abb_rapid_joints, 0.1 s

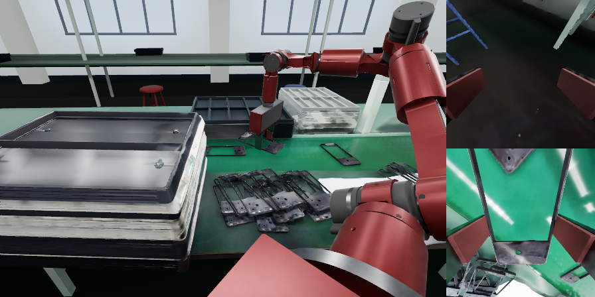R joints 52 37 -58 -75 118 86 3, 431 -680 71, 2 -4 -100, 5 -100 4, 77. L joints -80 -90 105 -102 16 45 -19, 575 406 -357, 75 -2 -66, -2 -100 1, 91. Torso joints 270. Base. Head -48 30. Camera 67 -39 456, 58 -64 -50, -74 -67 0
T_ROB_R: MoveAbsJ [51.7,36.8,-57.7,-74.5,117.8,85.7,2.7], vmax, fine, tool0;
T_ROB_R: g_MoveTo 76.6;
T_ROB_L: MoveAbsJ [-80.3,-89.8,104.8,-101.7,16.4,45.1,-19.3], vmax, fine, tool0;
T_ROB_L: g_MoveTo 91.5;
Set_torso [270.1];
Set_base [0.0,0.0,0.0];
Set_head [-48.0,30.0];

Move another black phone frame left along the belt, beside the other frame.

T_ROB_R: MoveAbsJ [48.2,41.0,-57.7,-74.2,120.8,82.3,-7.3], vmax, fine, tool0;
T_ROB_R: g_MoveTo 65.2;
T_ROB_L: g_MoveTo 91.4;
